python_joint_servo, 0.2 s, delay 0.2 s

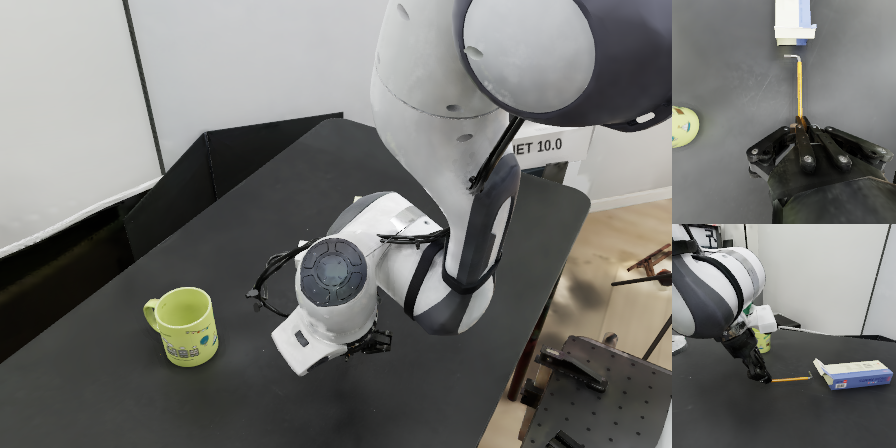R joints 15 23 -27 -143 -87 168 -35, 438 -115 48, 19 -42 -89, -92 -38 -1, 7. Camera 147 381 751, 42 -66 -63, -85 -53 0
arm.servo_j([0.264, 0.399, -0.478, -2.504, -1.526, 2.930, -0.618])
arm.gripper.move(0.007)

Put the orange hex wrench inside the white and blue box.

arm.servo_j([0.249, 0.460, -0.473, -2.460, -1.508, 2.938, -0.626])
arm.gripper.move(0.000)
